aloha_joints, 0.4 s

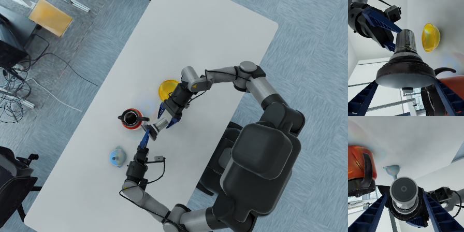R joints -48 -42 31 -93 90 -63 -115, 427 25 227, 11 80 -60, -90 33 28, 67. L joints -35 44 -18 -67 -52 -70 92, 463 117 232, 20 -96 -21, -3 21 -98, 96. Camera 328 79 1453, 5 -9 -99, -87 -49 0
[-0.608, 0.773, -0.313, -1.168, -0.904, -1.228, 1.605, 0.95, -0.830, -0.734, 0.542, -1.615, 1.566, -1.107, -2.012, 0.66]

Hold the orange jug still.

[-0.612, 0.835, -0.340, -1.300, -0.979, -1.114, 1.480, 0.75, -0.702, -0.894, 0.424, -1.790, 1.525, -1.078, -1.977, 0.67]
